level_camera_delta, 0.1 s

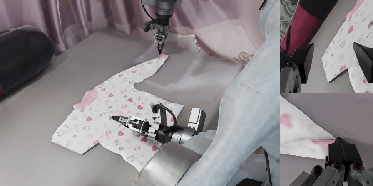R 83 697 1137, -5 100 2, 32 -1 95, 0. L -62 634 655, -83 17 53, 43 80 41, 55. Camera 719, 0 63 78, 100 0 0

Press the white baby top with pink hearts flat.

R507493496500500500500 L500500500500500500501
